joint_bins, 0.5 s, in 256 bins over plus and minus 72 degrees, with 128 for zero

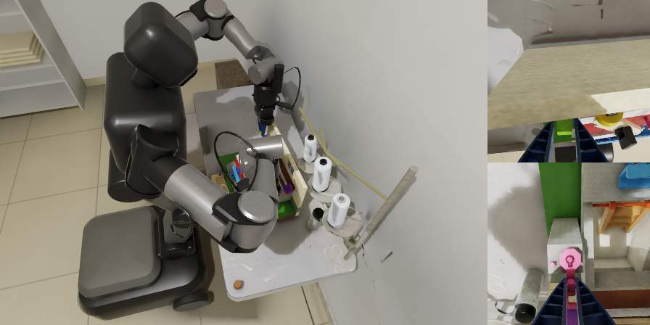R joints -71 -71 73 -127 114 -75 -15, 342 -179 178, 20 0 -98, -6 100 -1, 8. L joints -96 55 -92 -96 104 63 31, 373 102 194, -3 -12 -99, 2 -99 12, 19. Camera 115 -677 1085, 14 58 -80, 97 -23 0

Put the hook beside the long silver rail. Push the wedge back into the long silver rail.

122 128 136 130 128 133 129 0 128 128 128 128 128 128 128 46
